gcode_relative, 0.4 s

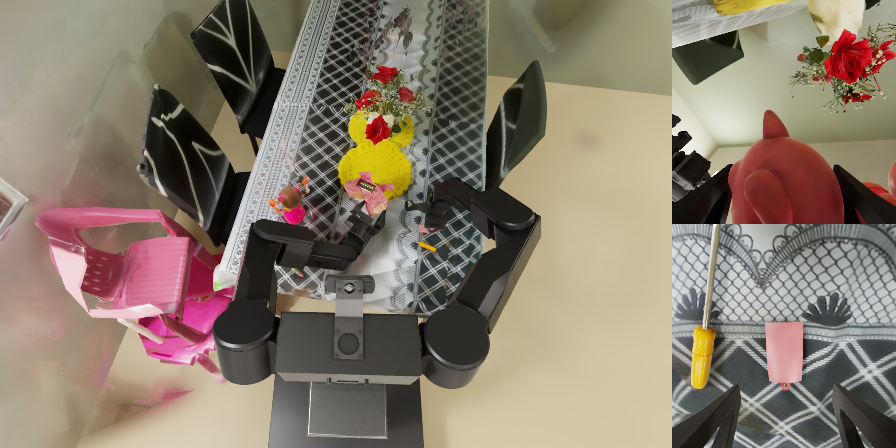R 502 -283 51, -1 0 -100, 99 -14 -1, 61. L 522 -85 136, 87 -49 7, 43 83 36, 66. Camera -160 4 1281, 47 3 -88, 3 -100 -2

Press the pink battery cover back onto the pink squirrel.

T1 G91 G1 X-1.5 Y0.5 Z-11.4 A0.0 B0.3 C0.6 S61.7
T2 G91 G1 X0.0 Y0.0 Z0.0 A0.0 B0.0 C0.0 S25.2
